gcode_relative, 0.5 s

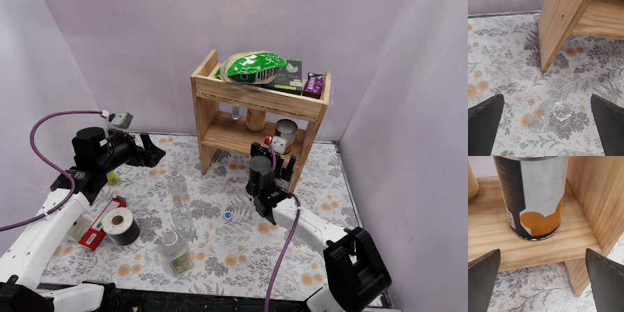R 429 -194 259, 90 -43 -4, -43 -90 2, 85. L 388 215 306, 87 -40 -30, -33 -91 26, 85. Camera -110 -50 866, 66 1 -75, 4 -100 3

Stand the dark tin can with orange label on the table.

T1 G91 G1 X5.9 Y6.5 Z-10.1 A-0.4 B-0.1 C-0.7 S85.0
